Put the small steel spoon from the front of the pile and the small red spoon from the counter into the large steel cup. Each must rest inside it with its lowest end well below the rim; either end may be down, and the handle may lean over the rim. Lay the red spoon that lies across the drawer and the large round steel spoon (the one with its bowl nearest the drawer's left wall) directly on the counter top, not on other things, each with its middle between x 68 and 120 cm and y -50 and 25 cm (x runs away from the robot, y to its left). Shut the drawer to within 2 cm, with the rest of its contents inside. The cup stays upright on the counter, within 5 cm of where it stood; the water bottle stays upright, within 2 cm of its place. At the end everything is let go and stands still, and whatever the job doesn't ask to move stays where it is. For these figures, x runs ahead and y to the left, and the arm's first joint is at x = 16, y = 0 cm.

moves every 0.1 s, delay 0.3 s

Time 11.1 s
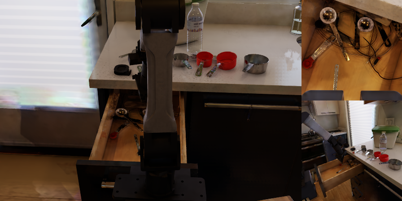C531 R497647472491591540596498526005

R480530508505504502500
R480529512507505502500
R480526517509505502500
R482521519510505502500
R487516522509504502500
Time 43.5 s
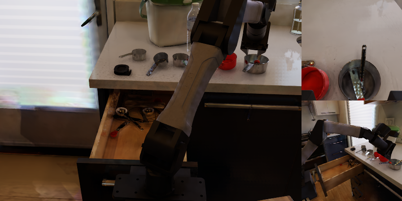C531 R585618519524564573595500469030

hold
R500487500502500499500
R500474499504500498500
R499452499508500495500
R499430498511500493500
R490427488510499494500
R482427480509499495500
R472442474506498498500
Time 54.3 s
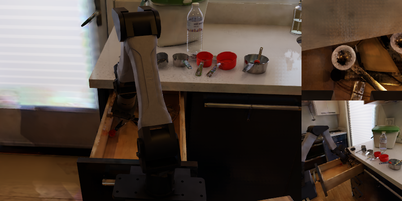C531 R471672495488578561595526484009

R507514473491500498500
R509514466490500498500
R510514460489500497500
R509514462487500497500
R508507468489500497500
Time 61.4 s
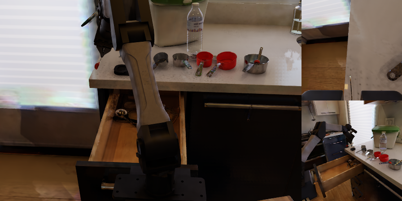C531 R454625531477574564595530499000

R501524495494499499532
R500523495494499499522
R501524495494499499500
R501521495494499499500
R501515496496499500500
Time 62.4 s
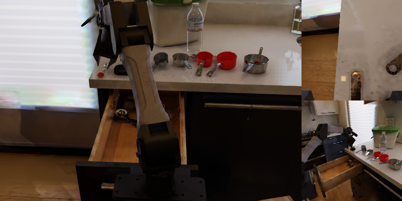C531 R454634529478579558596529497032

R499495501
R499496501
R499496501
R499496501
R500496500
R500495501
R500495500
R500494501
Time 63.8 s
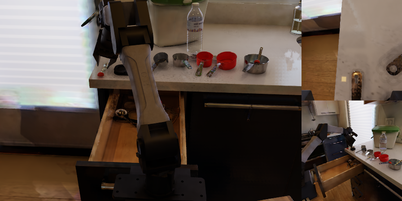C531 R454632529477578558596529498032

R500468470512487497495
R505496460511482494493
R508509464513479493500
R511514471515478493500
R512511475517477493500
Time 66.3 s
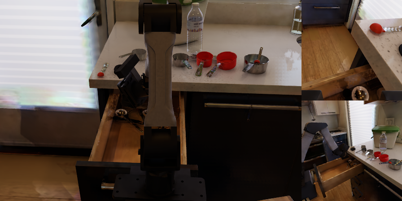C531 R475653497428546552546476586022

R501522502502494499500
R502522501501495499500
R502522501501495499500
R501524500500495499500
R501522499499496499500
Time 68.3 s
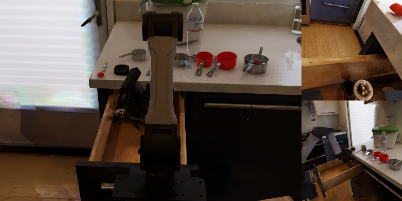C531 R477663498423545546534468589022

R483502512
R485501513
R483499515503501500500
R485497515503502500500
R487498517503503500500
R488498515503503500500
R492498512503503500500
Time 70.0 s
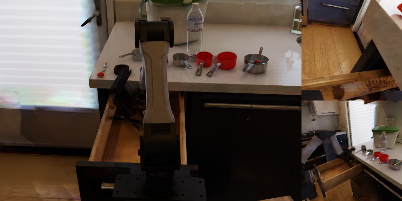C531 R467667506423544546534467588022

R498497505
R498498504
R499498503
R500499502
hold
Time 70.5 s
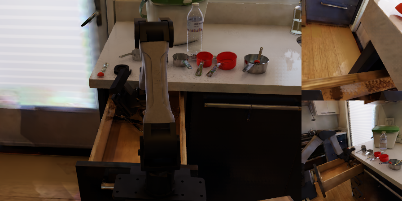C531 R467667507423543547534466588022

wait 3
R501505497499499500500
R501509495498499500500
R501512494497499500500
R501513493497499500500
R501508495
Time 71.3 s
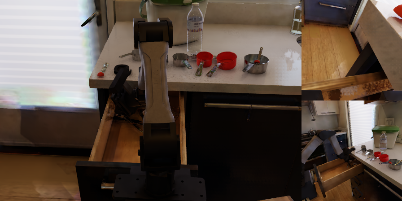C531 R467667507423543548535466587022

R500504497
R500500498500499500495
R500500499500500500495
R500500499500500500490
R501500499500499500493
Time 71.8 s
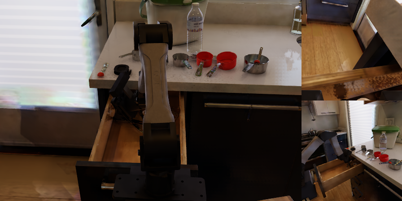C531 R467671506423544546535468588021

R500500499500499500495
R500500498500500500496
R500500498499500500495
hold
hold
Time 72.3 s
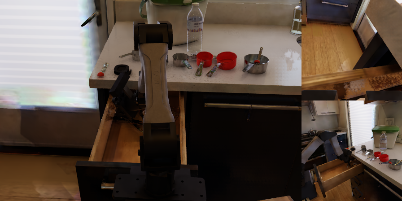C531 R467671506423544546535468588003

hold
R500491503502500500505
R500482507504500500500
R500483507504500500500
R500483507504500500500
R500483506504500500500
R500483506504500500500
R500483506504500500500
R500485506503500500500
R500489504
R500496501
R500502499
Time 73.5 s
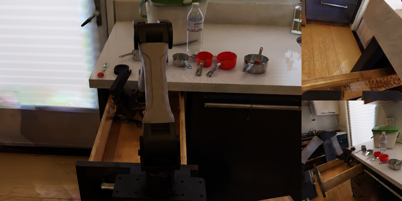C531 R467668507423543547535467587001

R500504498
R500504498
R500503498
R500503499
R500503499
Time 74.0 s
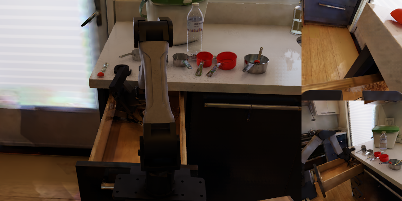C531 R467666508423543548535465587001

R501502499
R500502499
R500502499
hold
R501498496
R501494492
R501487488
R501478489
R502466486504500500500
R504461480505500500500
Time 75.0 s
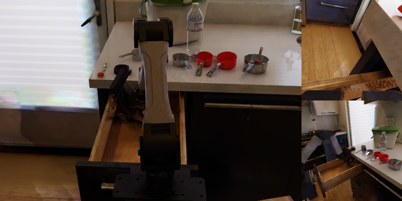C531 R467668505423544547535468588001

R507452473504500500500
R508444471504500501500
R508433480504503501500
R509427488503506501500
R510430505501513501500
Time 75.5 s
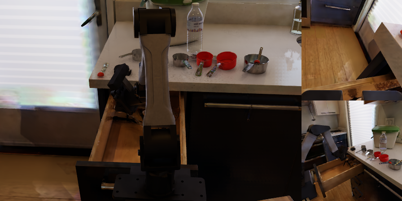C531 R468656494424545546534468588001

R513439517498520502500
R517456532495525502500
R519464546494527502500
R517468549496525502500
R515473547497523502500
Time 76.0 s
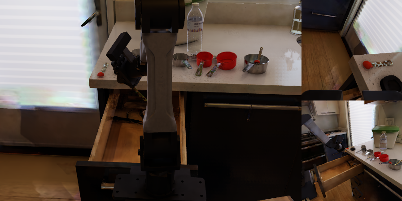C531 R472628493430540558544461581001

R514487542495521503500
R513498539493521503500
R512505541493520503500
R511506543494520503500
R510504543496519502500
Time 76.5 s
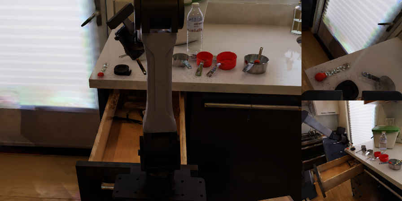C531 R478613512448538576565460565001

R511507544497519502500
R510509544497519502500
R510512543497519502500
R507525533496515502500
R505534523494511502500
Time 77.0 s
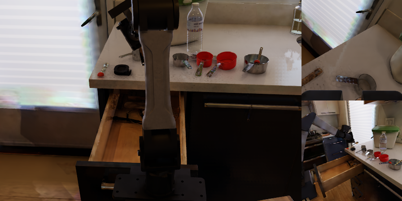C531 R482612529465540585578462550001

R503540515493508502500
R501534511494506502500
R500527507496504501500
R498519505497502501500
R497515505
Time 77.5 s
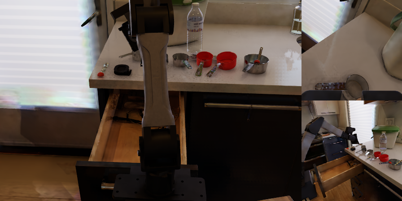C531 R485621539478544587585464539001

R496512505
R496513505498501502500
R496514505
R496515505
R496513504
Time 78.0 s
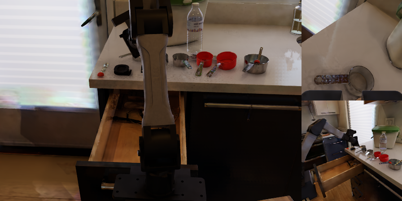C531 R486627539480547586585465539001

R496512504499501501500
R496513504
R496512504499501501500
R495512504
R495510504499501502519
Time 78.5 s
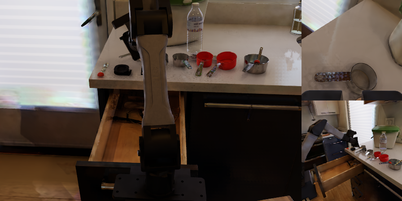C531 R486629539480549585585466539001

R495508505499500502519
R496508505499500502514
R496508505
R496508502
R497506500
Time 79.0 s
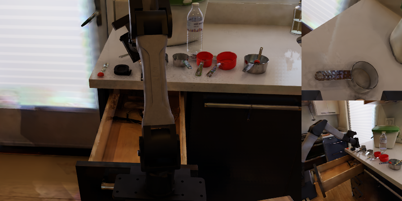C531 R486630539480549585585466539021

R498502501
R499499501
R500498501
hold
hold
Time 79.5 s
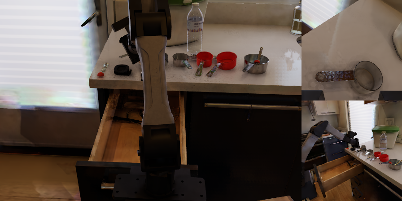C531 R485632540480550584586467539020

hold
R501486499503500500500
R501473499505500500500
R501452498508500501500
R501430497512500501500
R494431484509501501500
R487442471504501501500
R481464460498501500500
R481487452492501500495
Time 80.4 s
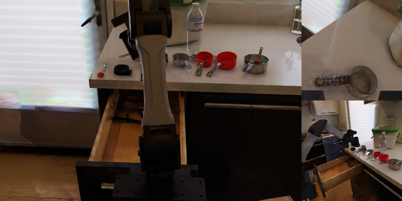C531 R485625540480546586586466538020

R486501448489501500495
R493504447489502500491
R497501448490503499494
R498498449492503500495
R497496450493503500500
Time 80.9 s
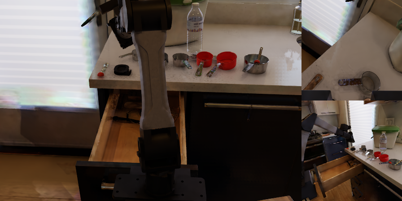C531 R476614527478548585586468540012

R497498449493502500496
R497500449492502500500
R498501449492502500500
R498502449492503500500
R498503448492503500500
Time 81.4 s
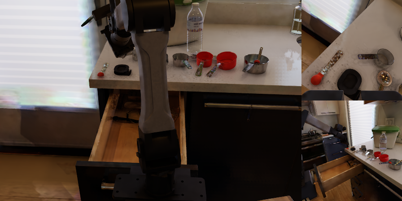C531 R473616509480558579586472542000

R498503448492503500505
R498504448492503500500
R499505448492503500500
R499505448491503500500
R500506448491503500500
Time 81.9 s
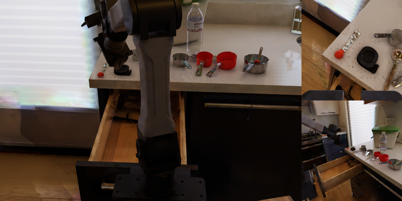C531 R470618491480566573587477544000

R500507447491503500500
R500508447491503499500
R500509446491503499500
R501509447491503499500
R502509448491503499500
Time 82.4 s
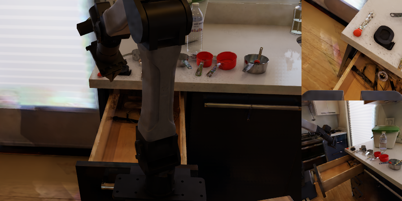C531 R467620473481573566587482546000

R502509448491504499500
R502509448491504500500
R502510447490504500500
R503510447490504499500
R503511448490504499500
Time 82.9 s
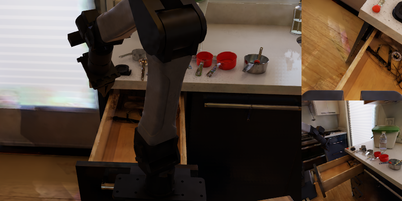C531 R464622455481580558587486547000

R504511448491504499500
R505511448491505499500
R504511449491505499500
R504511451491505499500
R504512451491505499500
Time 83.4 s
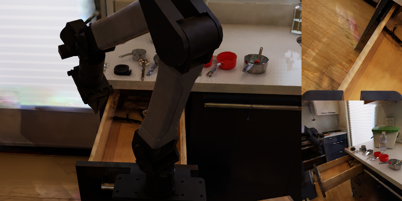C531 R460624436481586548587492549000

R505513452491505499500
R505518454492505499500
R505523457493506499500
R506531465495506500500
R505536472497506501500
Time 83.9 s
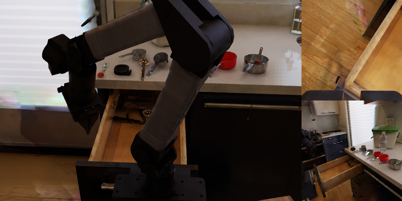C531 R458628418482590539587496549000

R504541484500506502500
R499539492502505504500
R495534498504504505500
R492527501505503507500
R490519502505502507500
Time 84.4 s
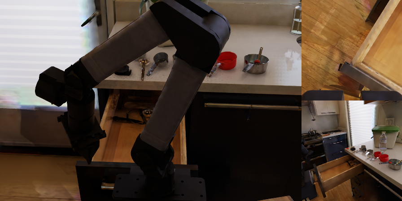C531 R460640404487594532588496547000

R492516503504502507500
R494513503503501506500
R496513502503501504500
R498512501502500503500
R499511500502500503500
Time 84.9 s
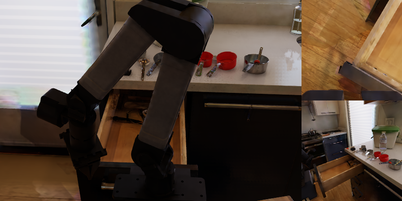C531 R459650403485593535589497545000

R500511500502501503500
R501511500502501503500
R501509500502501502500
R501506501502501502500
R500503501
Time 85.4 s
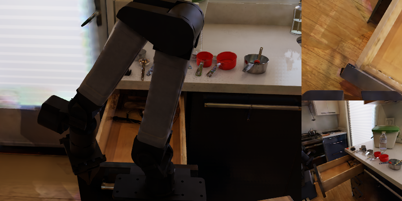C531 R459654403484592536589498545000

R502502501
R503502500
R503502500
R503502500
hold
